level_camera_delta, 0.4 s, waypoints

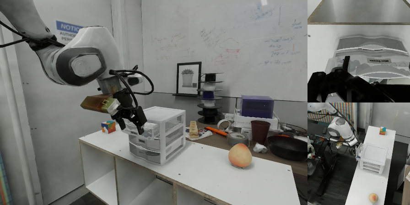R -84 199 519, 21 94 26, -80 1 60, 88. Camera 335, -1 18 98, 100 3 0

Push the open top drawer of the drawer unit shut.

R519504527498500502500
